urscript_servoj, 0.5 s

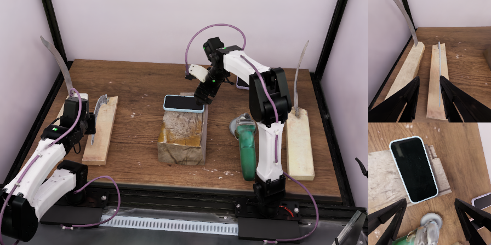R joints 26 105 91 -51 -10 -45, 384 -84 159, 29 32 -90, 93 -32 18, 88. L joints -13 21 22 -35 -20 -9, 219 318 160, 84 17 -51, 16 -99 -6, 36. Camera -668 -92 1045, 71 5 -70, 8 -100 0
servoj([0.4586, 1.8413, 1.5906, -0.8963, -0.1685, -0.7837]) # right
rq_move(2) # right
servoj([-0.2323, 0.3714, 0.3890, -0.6032, -0.3564, -0.1558]) # left
rq_move(151) # left

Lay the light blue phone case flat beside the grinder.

servoj([0.5722, 1.9101, 1.7365, -0.9181, -0.2215, -0.8843]) # right
rq_move(0) # right
servoj([-0.2459, 0.4021, 0.3979, -0.5362, -0.2726, -0.1700]) # left
rq_move(150) # left
